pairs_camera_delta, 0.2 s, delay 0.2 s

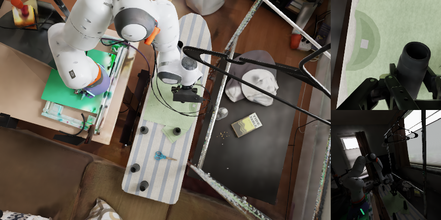R 100 -77 1245, 0 35 94, -100 -8 3, 37. Camera 1425, 0 -16 -99

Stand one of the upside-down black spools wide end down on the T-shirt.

position x=-7 y=+36 z=-19 rotation rx=-19.7 ry=-1.4 rz=+0.8 grip=-37
